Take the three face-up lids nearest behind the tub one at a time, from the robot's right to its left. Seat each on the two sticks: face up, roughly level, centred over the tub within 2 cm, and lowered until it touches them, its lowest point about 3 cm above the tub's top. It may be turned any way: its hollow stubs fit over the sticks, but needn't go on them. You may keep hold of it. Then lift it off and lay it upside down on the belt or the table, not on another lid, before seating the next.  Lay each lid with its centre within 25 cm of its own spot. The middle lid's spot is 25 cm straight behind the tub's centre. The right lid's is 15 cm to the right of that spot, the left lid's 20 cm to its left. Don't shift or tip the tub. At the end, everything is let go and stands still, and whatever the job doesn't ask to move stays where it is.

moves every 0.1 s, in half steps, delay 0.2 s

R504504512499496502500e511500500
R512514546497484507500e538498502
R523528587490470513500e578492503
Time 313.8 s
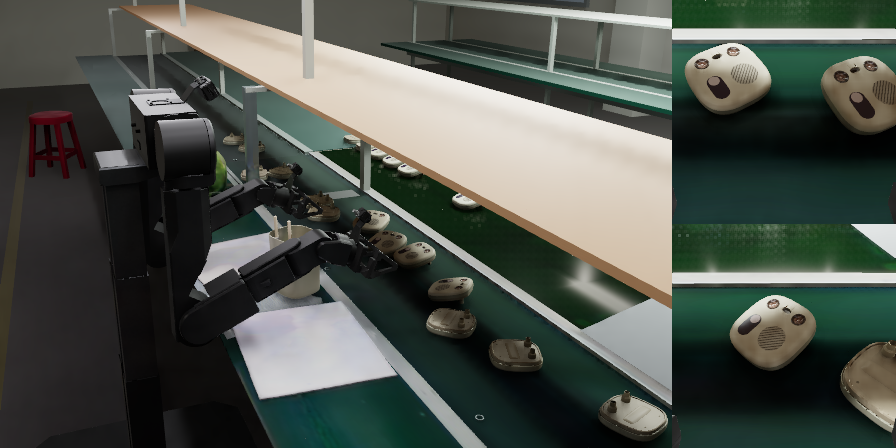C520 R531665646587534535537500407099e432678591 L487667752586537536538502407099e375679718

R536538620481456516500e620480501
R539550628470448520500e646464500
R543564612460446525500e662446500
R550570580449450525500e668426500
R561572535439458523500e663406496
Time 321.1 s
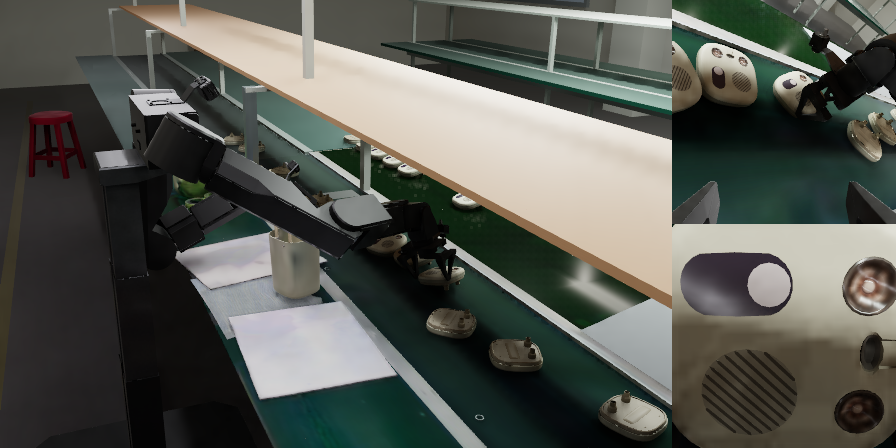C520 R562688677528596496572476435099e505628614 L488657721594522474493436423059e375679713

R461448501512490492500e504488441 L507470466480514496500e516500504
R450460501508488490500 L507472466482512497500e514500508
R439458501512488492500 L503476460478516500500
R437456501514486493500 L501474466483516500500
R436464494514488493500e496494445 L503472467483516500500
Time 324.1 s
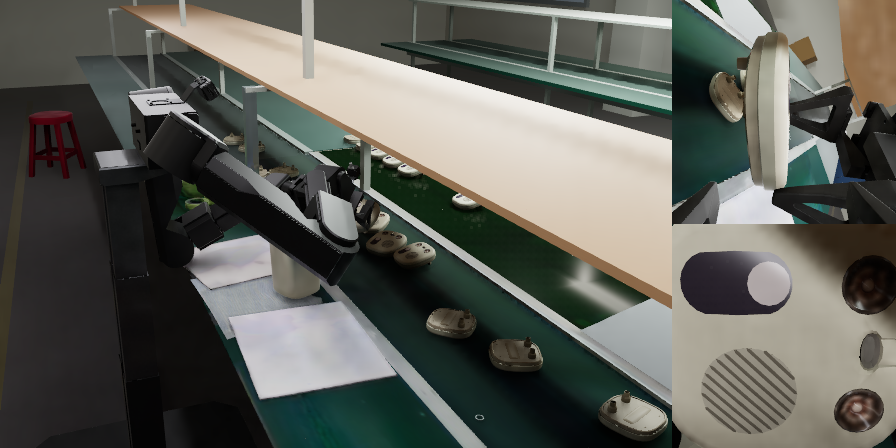C520 R510654678528582550588499452099e501624578 L497648696579508440480410462059e390679718

hold
hold
hold
hold
R503500499500498500490 L512504492
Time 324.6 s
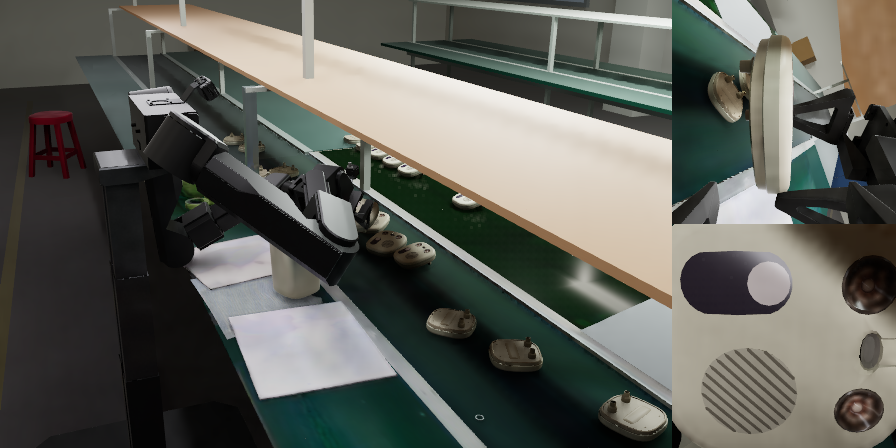C520 R509654677528582550588499452099e501624577 L497648696579508440480409462059e391679718

R503500499 L526506483
R505498498 L539510473500502500500
L546508467
L542506465e540496497
L536504469e533496503
L522504478
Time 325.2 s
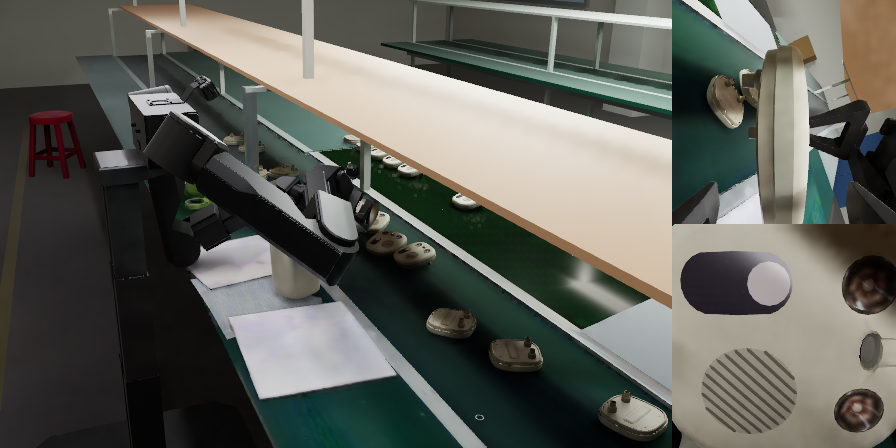C520 R509654677528582550588499453099e501623577 L505649691579507440480409463059e396679718

L513504488
L506502491500502500460
L503498493500502500460
L502496494500500500460
L501498496500500500475
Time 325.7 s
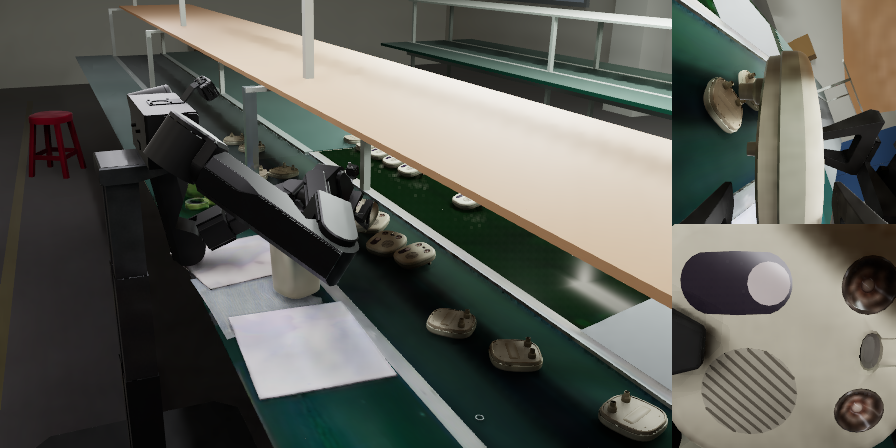C520 R509654677528582550588499453099e501623577 L509650689579508439479410462026e399678719

L500498496498500499476
L500498496498500499477
L500500496500500500477
R499502502500500500514 L500498496
hold
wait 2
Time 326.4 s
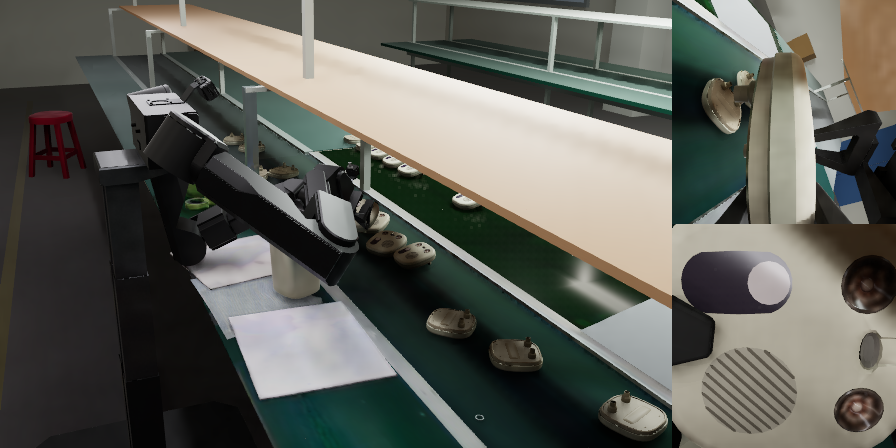C520 R509654677528582550588499452100e500623576 L509650688579508439479410462025e400678719

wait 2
R494496493
R491490486
R483474467502500501500e494476465
R477458450506502502500e487468445 Le499496519
R497452436515506500460 L494494500497500501490e496496520
R513452436523510501460 L484490498497504503490
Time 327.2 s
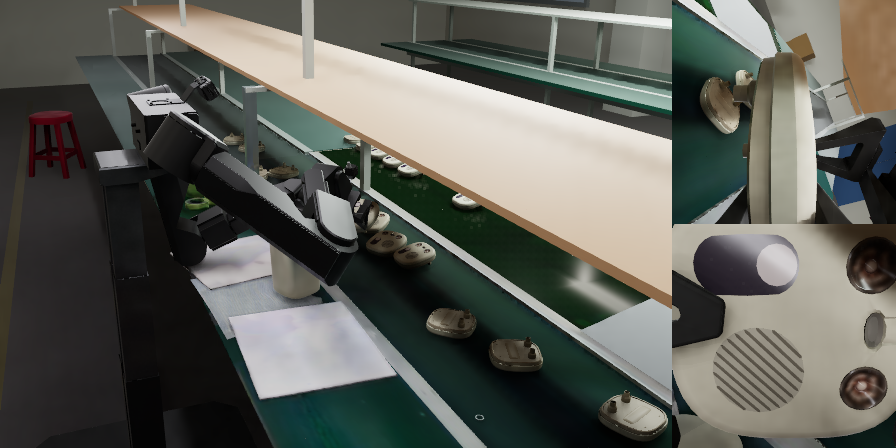C520 R507649671527581552587502451093e498621570 L509650687579508439480409463024e400678719

R513476451514510503472 L486486507
R514488454515510506493 L470466501492502503490
R522478457529510507500 L453454494484506509490
R527488448517514505500 L459450494489504500490
R534496442513514505500 L457450496487502501490
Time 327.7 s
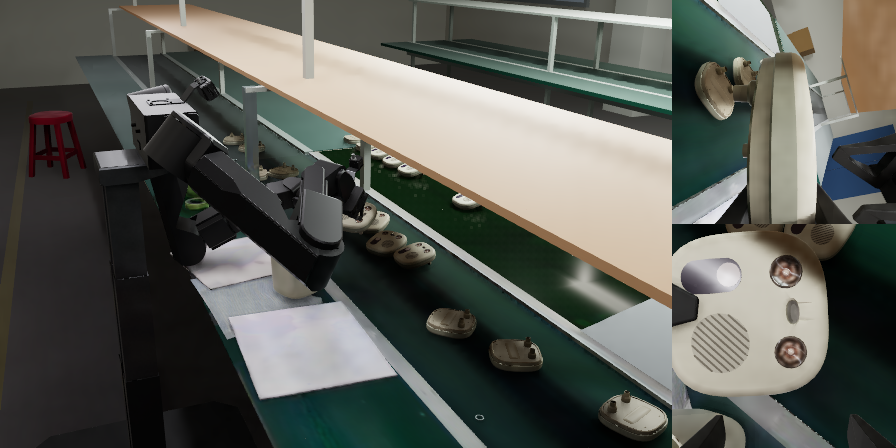C520 R510642662528569566584516448058e490617556 L504647685575509435486405470024e400678719

R526492461524508510500 L451448489482506508490e489502500
R534504447515514510500 L451444487483506504490e490500503
R548508435515518510500 L448448485487504501490
R541500445525512512500 L436456483483506504490
R538512444513512510500 L446464485487504501490
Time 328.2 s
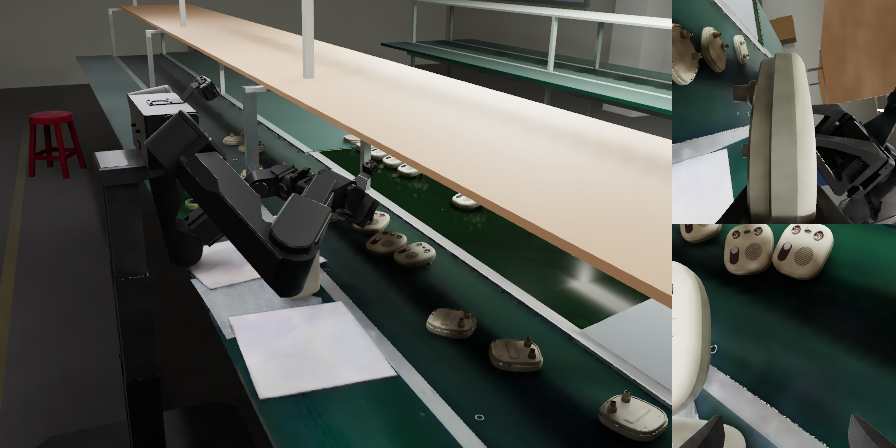C520 R516639652528556578579534448058e478612541 L493637682571506430493401484024e396679717

R545516441513514512500 L446472485489502500490
R538510448524510516500 L437482481488504504490e455504493
R539522447512512513500 L442486483488504502490e456504497
R546526439514512514500 L441494487493502501490
R540516443527508517500 L432496481491504505490
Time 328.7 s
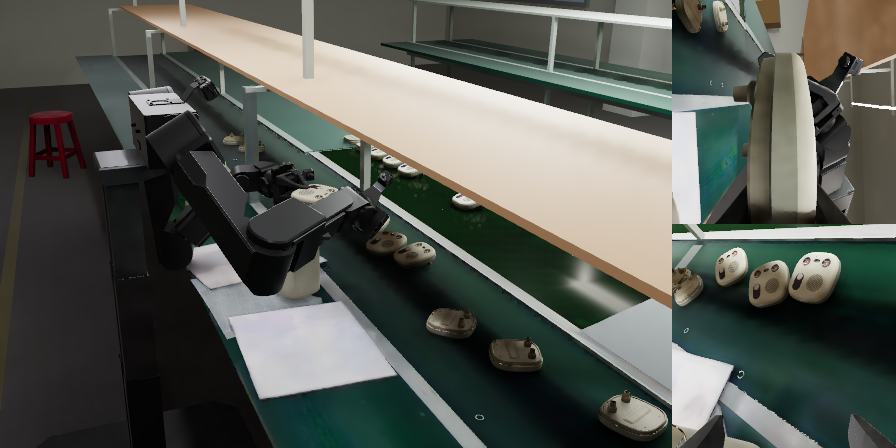C520 R523641641528546584571548450058e471608535 L481634677569502428497400495024e389680713

R553540422522512522500 L436506483493504506490
R556542425518510520500 L455514488
R543532446514508514500 L476512495500502500490
R537530457511508511500 L486512499
R524526467513504512500 L489510500
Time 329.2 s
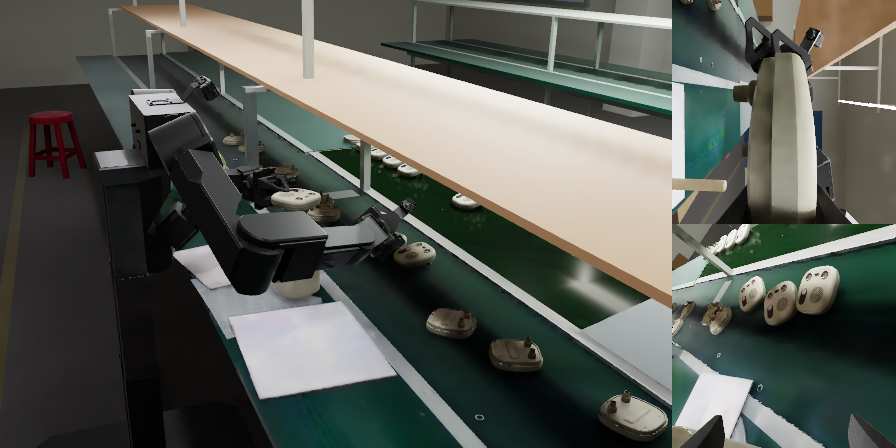C520 R530643630524529592563568462058e468607533 L472635674568500426500400500024e379680710

R523528470510504513500 L493510501e486496525
R520526476508504512500 L495512502e487496527
R516520481508502507500e494528504 L494516504
R512518487506502507500e494528504 L497512503
R512516487506504507500 L497512501
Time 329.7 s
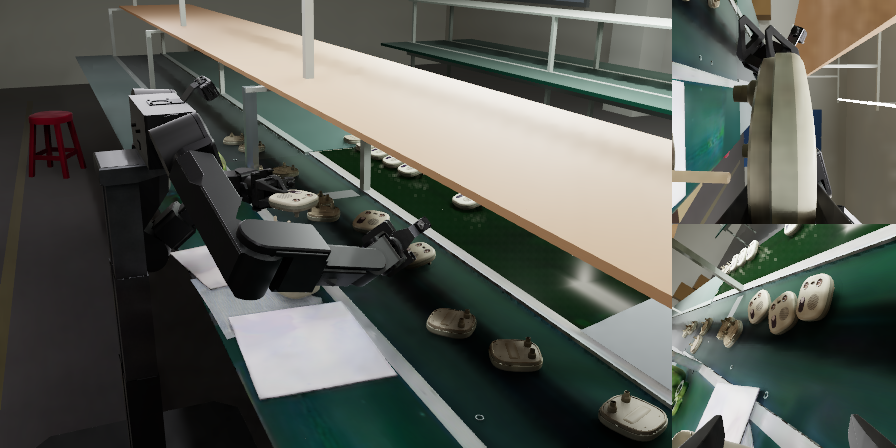C520 R534646624522523595558575468058e468610533 L471636674567499426498400500024e377680711

R510512487506502507500 L497514501
R512514486506502507500 L497514501
R510518487506502507500 L497514501
R506514491502502505500 L497510501
R504512495 L497504501
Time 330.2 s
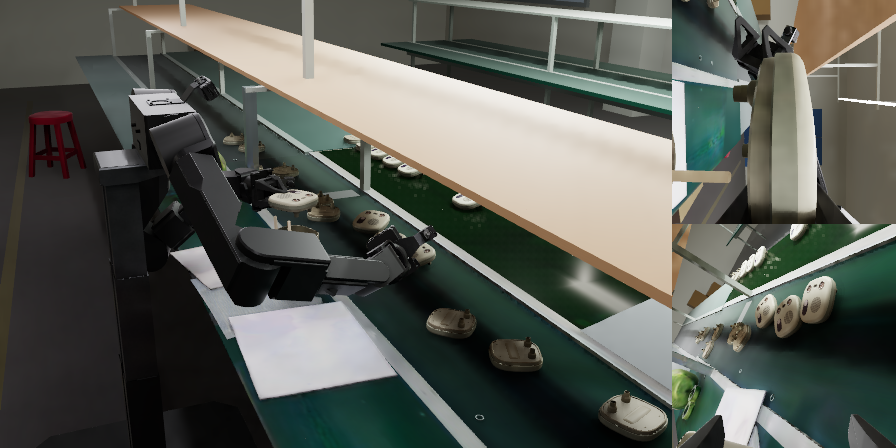C520 R535648622522518596554579473058e467613534 L471636674567500426499400500024e376680712

R501508498e495514502
R501506498e495514502
R500506500
R499510502
R499508502
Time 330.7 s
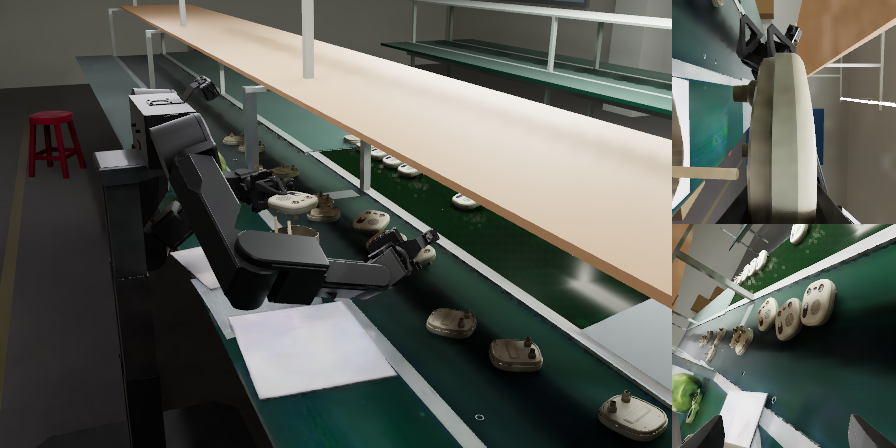C520 R536648621523518596553580473058e466615534 L470637674567500426500400499024e376679712

R500506500
R501504498
R501504498
hold
hold
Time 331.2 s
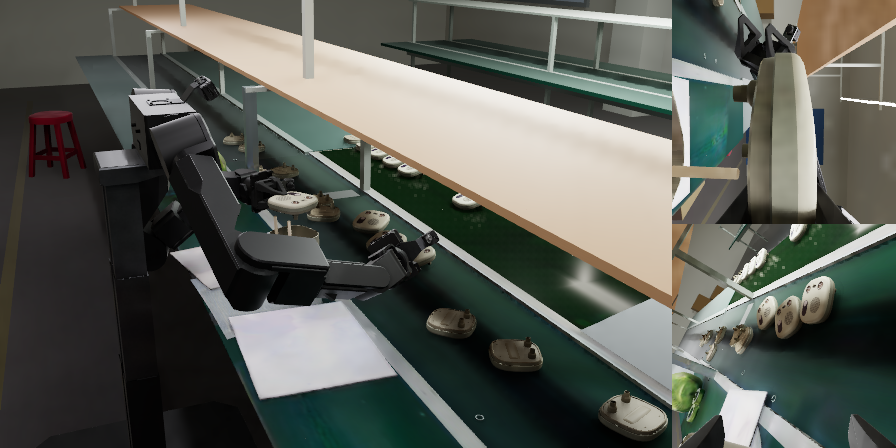C520 R536649621523518596553580472058e466615534 L470637674567500426500400499024e375679712

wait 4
L502504501
L504508501
L505518504
L506526507
L504528506
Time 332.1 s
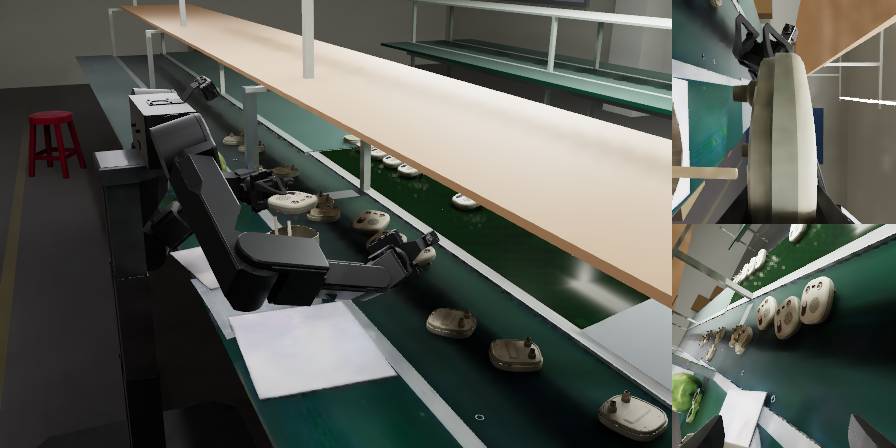C520 R536649621523518596553580472058e466616534 L470637674567499426498400499024e375679712

L504522506
L504520506
L506520507
L504518506
L504514506
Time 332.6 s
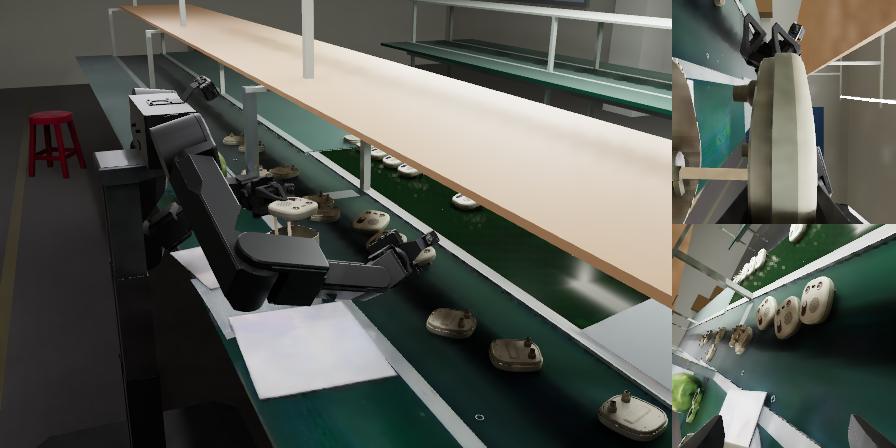C520 R536649621523518596553580472058e466616534 L471642674567499426499400499024e372679712

L504514506
L504514506
L504514506
L504514506
L504514506
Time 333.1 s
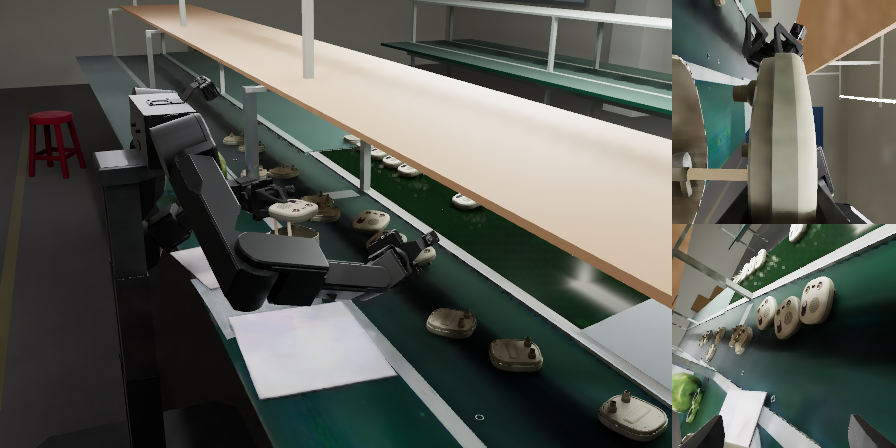C520 R536649621523518596553580472058e466616534 L471642674567499426498400500024e371679712

L504512506
L504510506
L504510506
L503508503
L501506503
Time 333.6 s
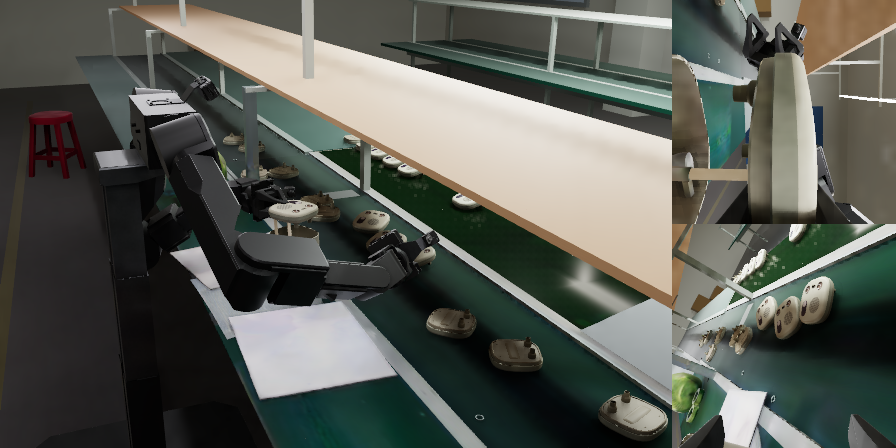C520 R536649621523518596553580472058e466616534 L471643674566499425498400500024e371679712

L501504503
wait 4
L500492500
L500484500
L500452500
L498422499500500494490
L513400499505500483490
